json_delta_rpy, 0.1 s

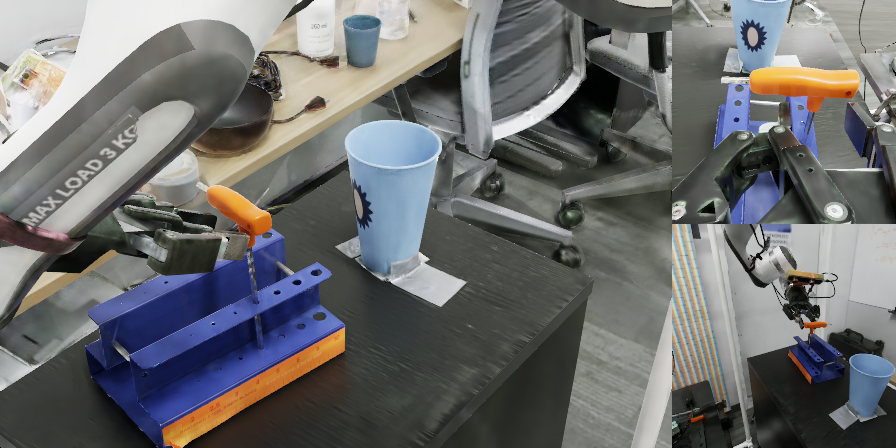R 523 101 156, -22 -85 -47, -97 18 14, 44. Camera 35 530 614, 53 -62 -57, -76 -65 0

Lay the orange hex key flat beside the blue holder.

{"arm": {"position": {"x": -0.7, "y": -2.3, "z": -1.2}}}
